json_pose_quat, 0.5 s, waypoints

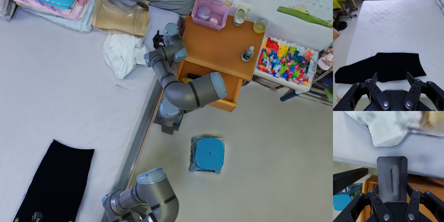R 126 -689 79, 2 0 -100, 18 -98 1, 78. L 382 410 416, 48 0 -88, -1 -100 0, 88. Camera -100 10 1718, 7 -21 -98, -94 -33 0
{"right": {"position": [0.126, -0.689, 0.079], "rotation": [0.003, 0.996, 0.090, 0.012], "gripper": 0.078}, "left": {"position": [0.382, 0.410, 0.416], "rotation": [0.002, 0.969, -0.004, 0.248], "gripper": 0.088}}

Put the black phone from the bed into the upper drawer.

{"right": {"position": [-0.096, -0.720, 0.073], "rotation": [0.018, 0.998, 0.063, 0.011], "gripper": 0.038}}
